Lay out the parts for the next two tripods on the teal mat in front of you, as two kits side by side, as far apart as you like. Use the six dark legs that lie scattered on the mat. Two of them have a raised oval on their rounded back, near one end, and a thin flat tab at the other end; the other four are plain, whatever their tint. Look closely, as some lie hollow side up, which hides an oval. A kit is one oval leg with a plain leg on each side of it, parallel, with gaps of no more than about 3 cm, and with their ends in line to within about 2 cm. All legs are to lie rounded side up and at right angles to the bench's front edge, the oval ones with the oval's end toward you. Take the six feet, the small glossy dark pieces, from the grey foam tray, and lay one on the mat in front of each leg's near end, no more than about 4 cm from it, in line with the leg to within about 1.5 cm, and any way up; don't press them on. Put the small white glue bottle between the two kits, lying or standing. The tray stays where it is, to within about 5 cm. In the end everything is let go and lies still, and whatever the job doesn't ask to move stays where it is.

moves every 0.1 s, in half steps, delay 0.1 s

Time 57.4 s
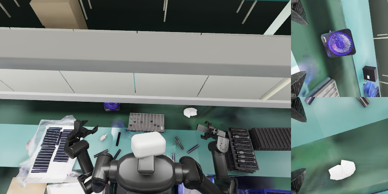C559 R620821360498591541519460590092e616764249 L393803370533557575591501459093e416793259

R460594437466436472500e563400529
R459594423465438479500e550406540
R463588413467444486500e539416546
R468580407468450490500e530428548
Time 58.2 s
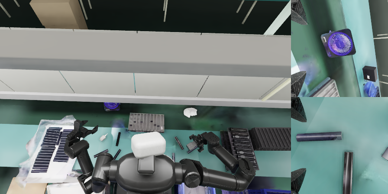C559 R607849332500600503449498586092e631736263 L393803370533557575591501459093e416793259

R498510482494494500500e502492510
R501504496
hold
hold
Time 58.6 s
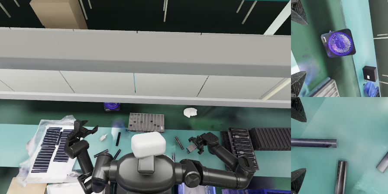C559 R607850330500600500446500584092e631734265 L393803370533557575591501459093e416793259

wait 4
L504506501497502500500e497500503
L516520506493506502500e492498509
L532538512485512502500e483496517
L546558514476516506500e473494527
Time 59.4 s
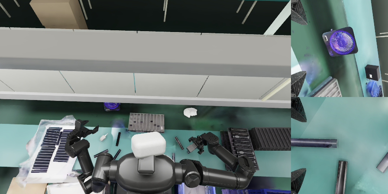C559 R607850330500600500446500584092e631734265 L396807371535561571590499456093e414793261

L556572512471520509500e468490533
L561584504465522512500e465488536
L555592493460524518500e461484540
L546596479459524522500e461482540
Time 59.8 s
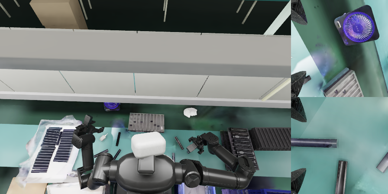C559 R607850330500600500446500584092e631734265 L406823371537579548583495445093e408790267

L528596466458522526500e461480538
L509592454458520532500e462478536
L493580451461518535500e465476533
L480568447467514534500e468476527
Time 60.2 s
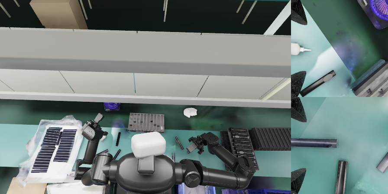C559 R607850330500600500446500584092e631734265 L408841363522596519576495436093e401786273

L470554449471512533500e471478520
L466542454476510530500e477482517
L471528466483506522500e482486511
L480516477491504513500e489490506
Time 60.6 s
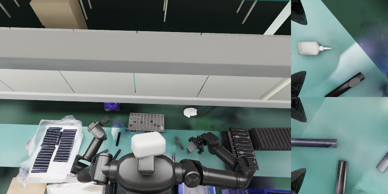C559 R607850330500600500446500584092e631734265 L402850354502600501573499431093e396783277

L491506492497502506500e493494502
L496502499
hold
hold
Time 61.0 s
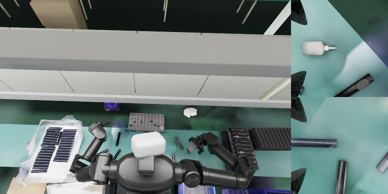C559 R607850330500600500446500584092e631734265 L401851353500600500572500431093e395782278

hold
L499512501500500500468
L499524501500500500468
L501530499499500499472
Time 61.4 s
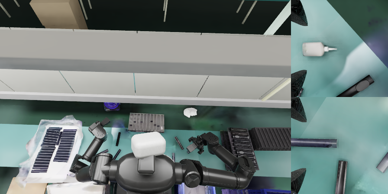C559 R607850330500600500446500584092e631734265 L400853353500600501572501431075e395782278

L501528496499500499485e499500501
L501524496e496496502
L497520497
L500512500
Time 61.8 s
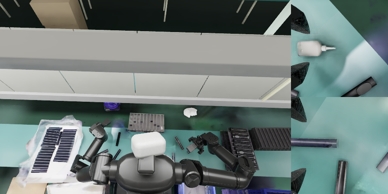C559 R607850330500600500446500584092e631734265 L400857353500600500572500430060e396783277

L503510500500500500460
L501510501500500500460
L503508500499500499468
L501502499500500500486
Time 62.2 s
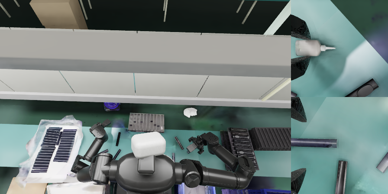C559 R607850330500600500446500584092e631734265 L400859353500600500572500431035e397783277

L501490499500500500487
L503478500500500500487
L499470501e475478510
L499468504e472476510
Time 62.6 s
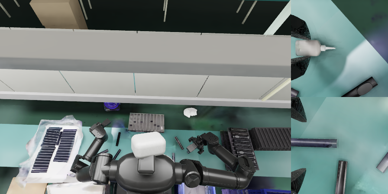C559 R607850330500600500446500584092e631734265 L401856352501600499572499431035e395782278

L497468503
L501480501
L500490503
hold
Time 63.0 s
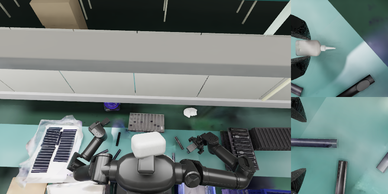C559 R607850330500600500446500584092e631734265 L400852353500600500572500431035e392779279

hold
hold
L513500504500506500490e501502501
L547500513500522497490e506504511
L596502522500546494490e514508520
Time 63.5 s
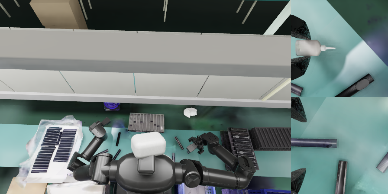C559 R607850330500600500446500584092e631734265 L404851354500600500568500426035e393779281

L642500525500566494490e522512533
L671498516500580494490e528514541
L687492504500588494490e529512545
L686488487501592496490e530508548
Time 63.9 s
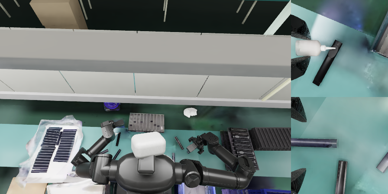C559 R607850330500600500446500584092e631734265 L435851357503600498520498402035e397781288

L674484473503592500490e528504549
L651484460503586503490e527502545
L622486456503576503490e523500540
L587488460503558503490e517500529
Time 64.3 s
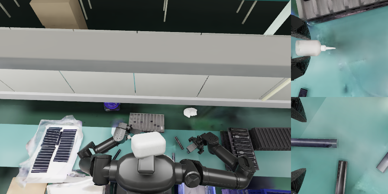C559 R607850330500600500446500584092e631734265 L465848351501600499460499408035e401782296

L551492473501534501490e511500518
L523496489500514500490e506500508
L507498498
L504500498
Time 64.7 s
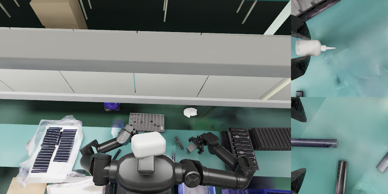C559 R607850330500600500446500584092e631734265 L471847348500600500447500415035e403782299

L504500498
hold
hold
hold
hold
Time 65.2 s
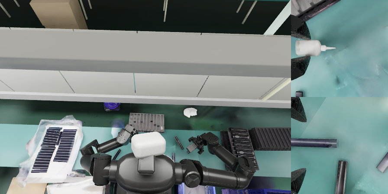C559 R607850330500600500446500584092e631734265 L471847347500600500447500415035e403782299

hold
R501510499500502500460 L500512500
R503518497500502500460 L500524500
R505522494499502499460 L499532499
R505524494499502499473 L498534496e496494507
